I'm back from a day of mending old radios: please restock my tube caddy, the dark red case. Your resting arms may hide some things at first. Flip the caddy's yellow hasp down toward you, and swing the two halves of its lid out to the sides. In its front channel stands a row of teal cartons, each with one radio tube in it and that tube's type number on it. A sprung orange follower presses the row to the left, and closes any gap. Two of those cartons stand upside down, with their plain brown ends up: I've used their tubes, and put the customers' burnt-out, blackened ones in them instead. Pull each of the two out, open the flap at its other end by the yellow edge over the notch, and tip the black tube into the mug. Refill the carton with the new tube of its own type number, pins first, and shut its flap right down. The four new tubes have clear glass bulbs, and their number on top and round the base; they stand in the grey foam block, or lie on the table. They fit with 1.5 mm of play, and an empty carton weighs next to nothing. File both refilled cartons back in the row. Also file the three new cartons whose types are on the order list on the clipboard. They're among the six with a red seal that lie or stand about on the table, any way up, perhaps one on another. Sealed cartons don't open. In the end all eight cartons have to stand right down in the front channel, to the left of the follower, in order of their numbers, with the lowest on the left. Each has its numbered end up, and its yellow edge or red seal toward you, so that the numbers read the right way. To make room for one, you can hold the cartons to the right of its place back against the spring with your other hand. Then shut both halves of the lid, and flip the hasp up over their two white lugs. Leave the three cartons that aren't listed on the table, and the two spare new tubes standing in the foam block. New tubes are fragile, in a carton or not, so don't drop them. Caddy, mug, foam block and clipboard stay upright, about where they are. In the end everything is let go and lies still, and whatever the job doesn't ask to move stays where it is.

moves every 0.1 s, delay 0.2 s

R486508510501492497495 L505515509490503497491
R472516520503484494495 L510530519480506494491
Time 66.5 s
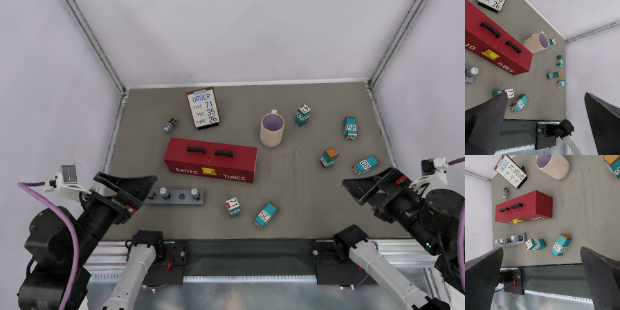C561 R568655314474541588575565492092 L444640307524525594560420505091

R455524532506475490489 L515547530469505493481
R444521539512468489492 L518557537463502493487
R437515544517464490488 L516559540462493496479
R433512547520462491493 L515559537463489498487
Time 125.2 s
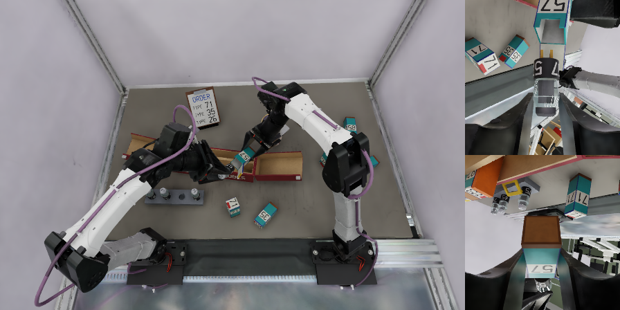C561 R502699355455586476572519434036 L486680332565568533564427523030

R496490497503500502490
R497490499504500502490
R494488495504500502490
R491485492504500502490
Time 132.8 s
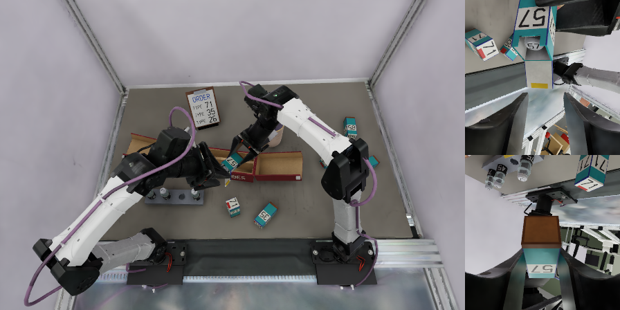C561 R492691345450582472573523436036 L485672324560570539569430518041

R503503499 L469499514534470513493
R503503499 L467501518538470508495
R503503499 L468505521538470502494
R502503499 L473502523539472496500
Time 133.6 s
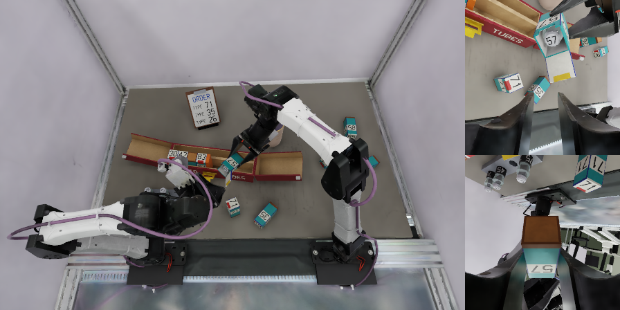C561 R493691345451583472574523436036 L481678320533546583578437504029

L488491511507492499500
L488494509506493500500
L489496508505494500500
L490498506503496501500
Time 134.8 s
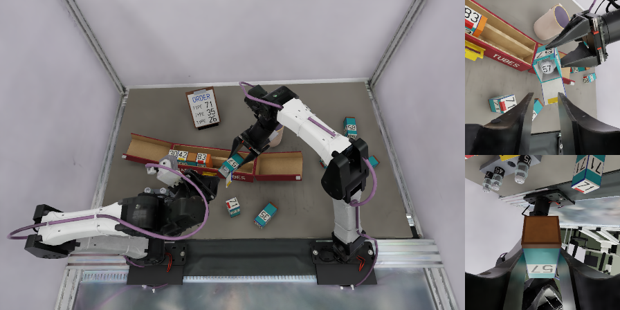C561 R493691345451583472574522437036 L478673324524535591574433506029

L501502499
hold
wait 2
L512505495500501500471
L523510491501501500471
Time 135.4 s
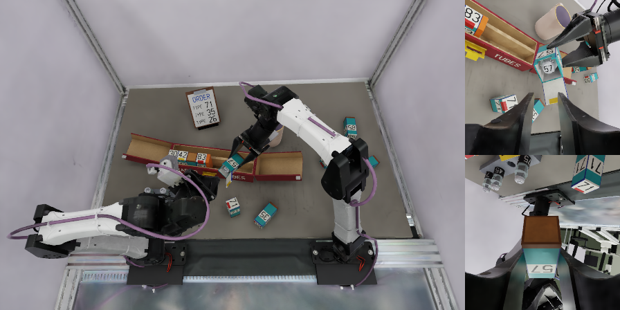C561 R493691345451583472574522437036 L478674324524535591574433506029

L531513485501500500482
L535513483
L528508492502497496500
L521500503502496493500
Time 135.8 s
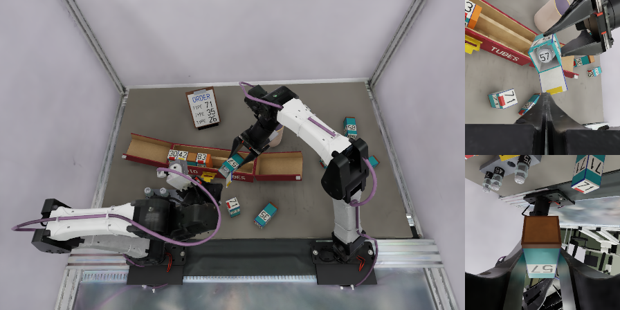C561 R493692345451583472574522437036 L484679321525537590578437504000

L515492513503496490500
L516495518503496491500
L512498514503497494500
L511496508502499496500
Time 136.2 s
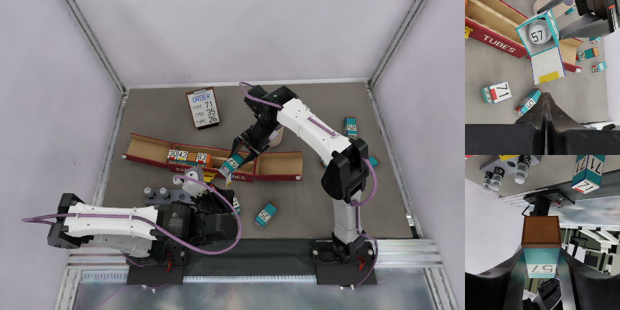C561 R493692345451583472574522437036 L491683320524537590578437505000

L502491506502501496500
L493489508501501497500
L486488511
L483485511501501497500
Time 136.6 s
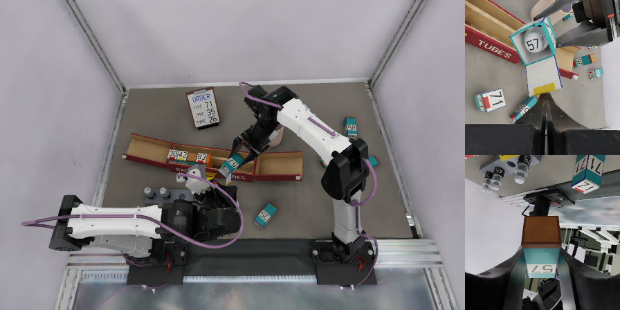C561 R493692345451583472574522437036 L492684323523535591576436506000

R501499498 L482485512
R502500498 L483487512
R501499498 L487490515
R501499498 L490493518
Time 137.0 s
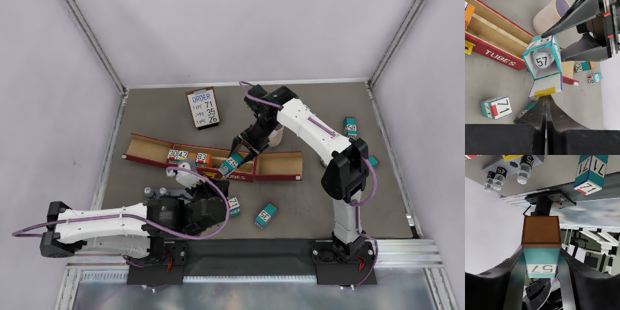C561 R493691346451583473574524437036 L486681327523535591575434506000

L496496518
L503498517501503499500
L509499514501504498500
L512500514501504497500
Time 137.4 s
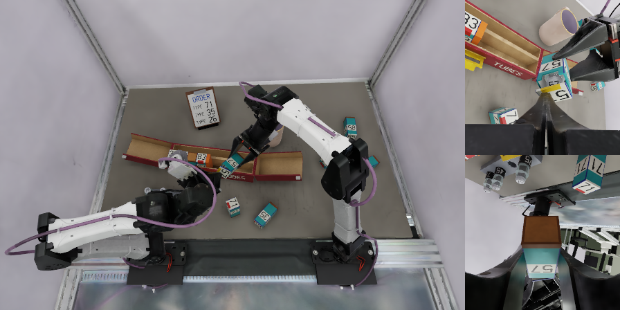C561 R493692345451583472574523437036 L481681333521535591576435508000

L512498509501503497500
R498498500 L511495506502503497500
R497495498499499503490 L510492504502502496500
R496494497498499503490 L509491503502502495500
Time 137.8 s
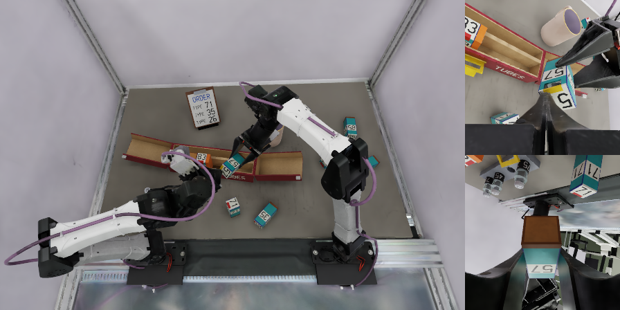C561 R494693346453584473574521437036 L482683336522536591577437507000

R496494497499499503490 L509491503502501494500
R496494497499499503490 L509491503502501494500
R496494497499499503490 L503485494502501494500
R496494497499499503490 L496480485502501494500
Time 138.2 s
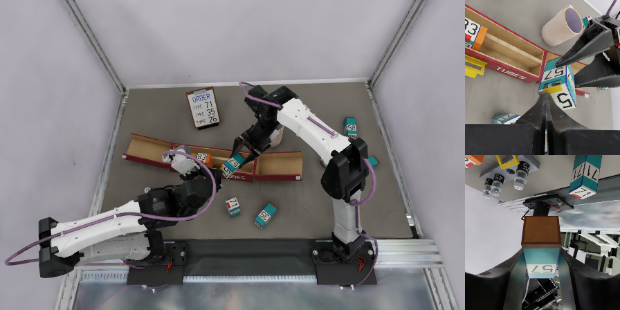C561 R494693346454584473574521436036 L482683336522536591578438506000

R499508492505491499490 L492486473503504502514
R502523489512483494490 L487494465505506511510
R508540490520475487490 L490507466508507522523
R516554495525472482490 L493515471512507530513
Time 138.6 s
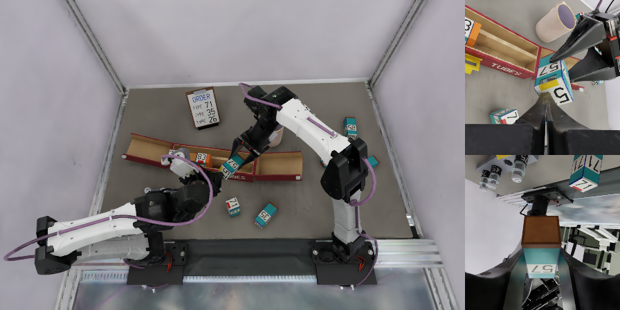C561 R492692343452582470576522439036 L483681331527535590578437501006

R522562501526472479490 L503519480516504533526
R525564505526472478490 L513520486520503535517
R523550512522480482490 L519518492522500534529
R520537517518488487490 L523513496523499532518
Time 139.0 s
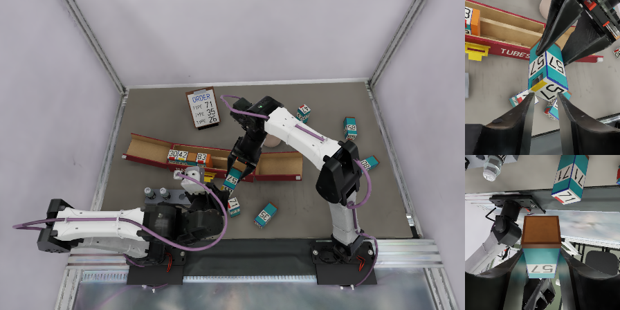C561 R492700335466589470591524466036 L485689320530535589591460485033

R518526521514495490490 L517508500523499530526
R516521521512499491490 L511506503522499528515
R513517520511501492490 L504497503517500519510
R513517519510501492490 L498487503512500511500
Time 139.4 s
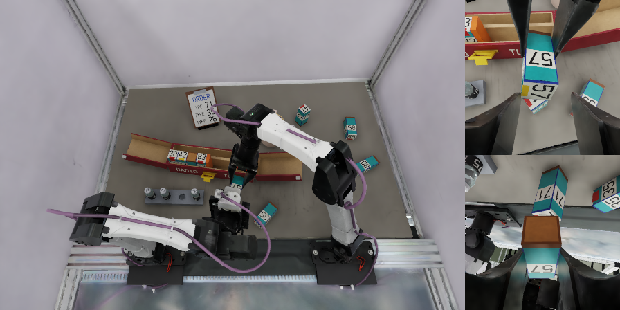C561 R494706334475593474596520482036 L494701318520529593598499479064

R512515518509502493490 L497479502509500504500
R511512515508501494490 L497477501508500501500
R509509511506501495490 L497480501507500502500
R508505509504501496490 L496482501507500502500
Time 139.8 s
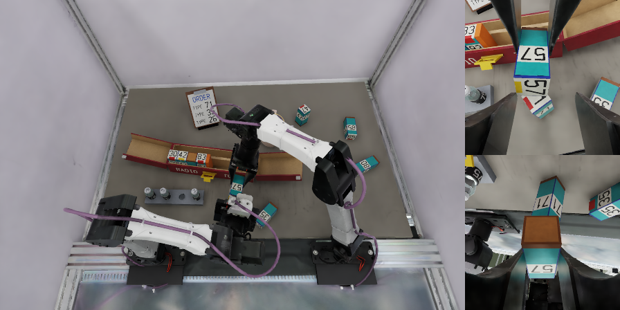C561 R495709336478595478597519483036 L495704318517525595597511480069

R506502506503501497490 L497484501506500501500
R504500503 L496489502504500501500
L496494501
R500498499 L497497501
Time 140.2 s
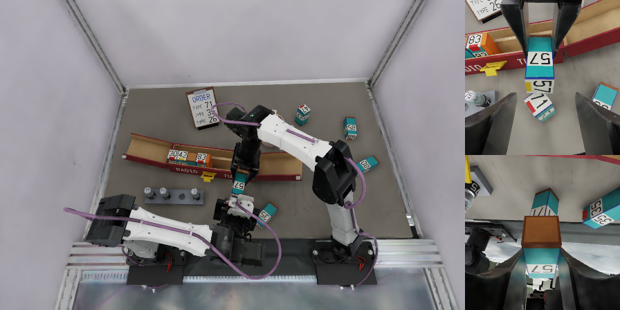C561 R497711339481597482597516483036 L495700318517521596597513480069

R500498498 L499498500
R500498498
R500498498
R500498498
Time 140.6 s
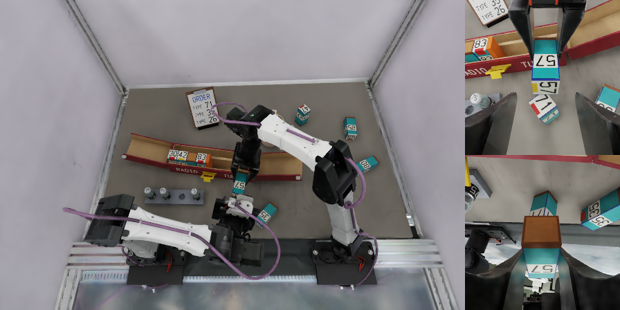C561 R497711339482597483597516483036 L494699319517519597597515480069

R500498498
R500498498
R500498499
hold
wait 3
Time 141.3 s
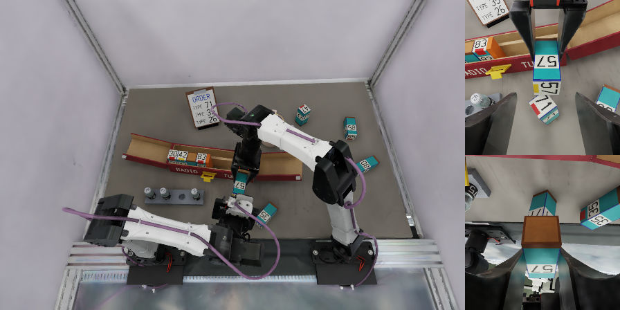C561 R498711339482597483597515483036 L494699319517519597597515480069

R498499500
R498499500 L501508510
L503515521
L503521529500500501500
L505525533500501504500
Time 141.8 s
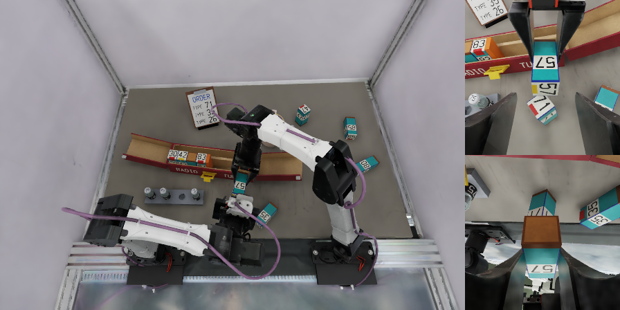C561 R498711339482597483597515483036 L494699319517519597597513480069

L510518521500503504500
L511512510500504503500
L509507503500504502500
L504509501499503503500
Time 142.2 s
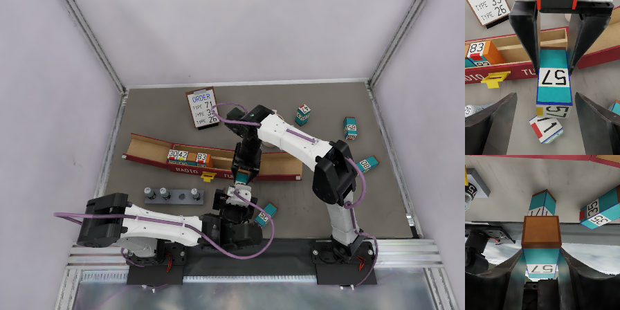C561 R498711339482597483597515483036 L494704328515518597598513483069

L500512501499502504500
L498513501499502505500
L498512501499501505460
L498509501499501504460
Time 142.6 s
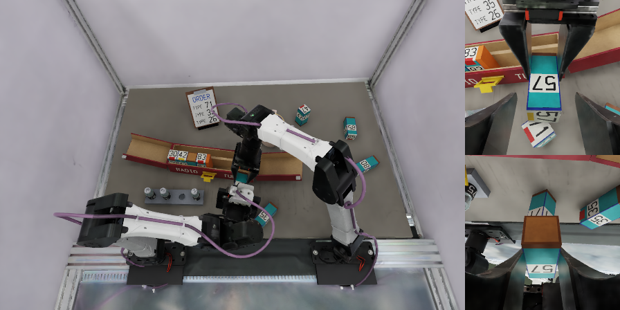C561 R498711339482597483597515483036 L496703328517518597597511481069

L500505501499500502465
L500503500499500501489
L500503500499500501489
L500503500499500501489
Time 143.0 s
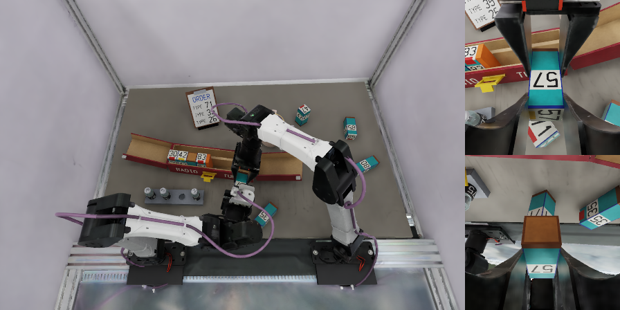C561 R498711339482597483597515483036 L495705328517518597597514480035

L500503500
L500503500
L500502499
L500502499
L500502499
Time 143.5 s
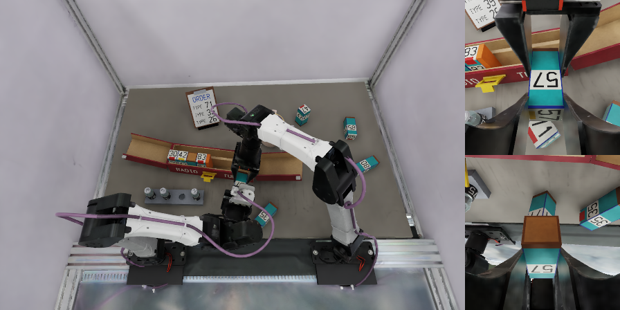C561 R498711339482597483597515483036 L495705329517518597597515480035

L500502499
L500502499
hold
hold
hold
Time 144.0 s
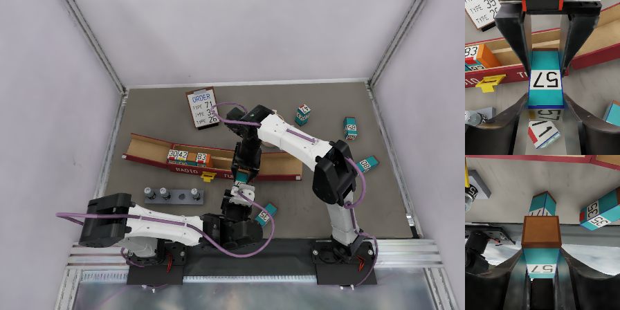C561 R498711339482597483597515483036 L495705329517518597597515481035

R500499500499500501521
R500499500499500501521
R500499499499500500518
R502501501 L500493501503499497490
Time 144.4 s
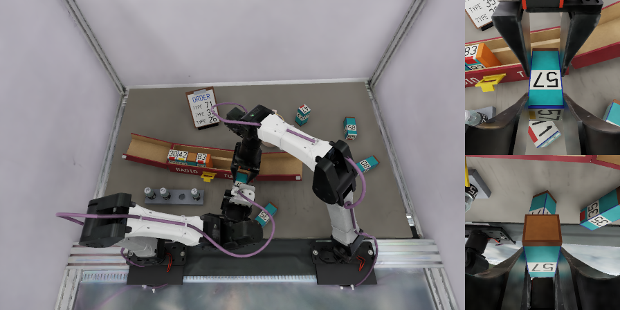C561 R497711339481597483597516483046 L495706328517520596596516479035

R504503501 L500489502504498496490
R504504501 L500489502504498496490
R505504500501500497500 L499489502504498496490
R505504500 L498490502503498497490
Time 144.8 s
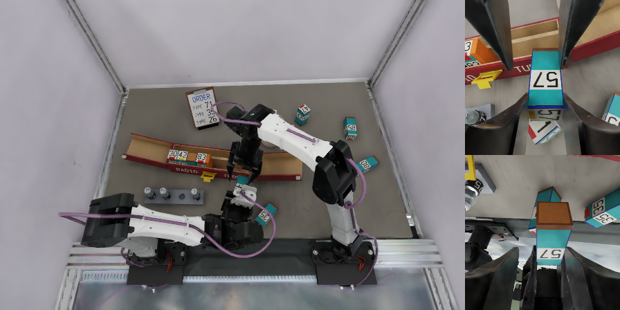C561 R496710339479596482597518483055 L496708328519523596596517477035

R504504500 L498492502503498498490
R508491508 L498492502503498498490
R512479517 L499492502503498498490
R507471524504495500500 L479495510496494495490
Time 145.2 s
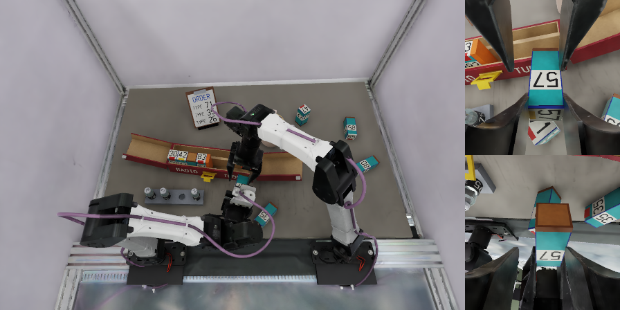C561 R496710339479596482597518483055 L496708328518522596596516478035

R501474528506490503500 L461504517487492493490
R490494520510479505500 L442504525480485488490
R480510514513471506500 L433506527474481485490
R474518514518465509500 L438506523472478482490
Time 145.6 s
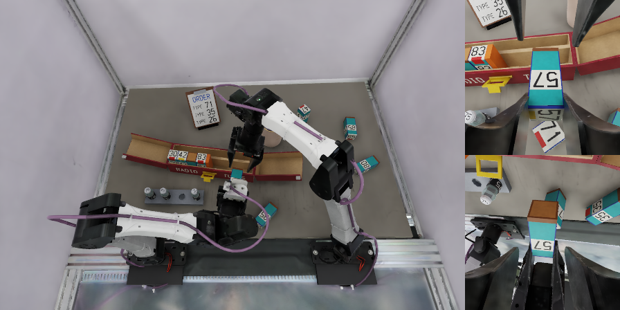C561 R496698347475596489596523486055 L489702333512520597599507487035

R468518517522463513500 L445504520472477481490
R465517521527462517500 L455497518474476477490
R466517524529462518500 L460493517476475475490
R469516525530463519500 L464491517478475473490
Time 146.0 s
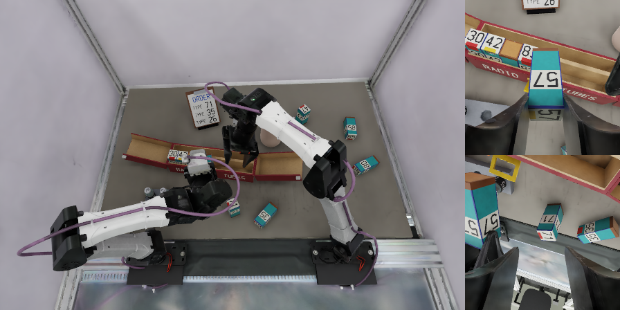C561 R491700350470595495594530515055 L468697344489535593598486517035

R467504527534463522500 L468489517480475471490
R465496527536463525505 L472489520482475469490
R462493526537463526505 L476490522482475468490
R458494525538463526500 L482494526482477465490
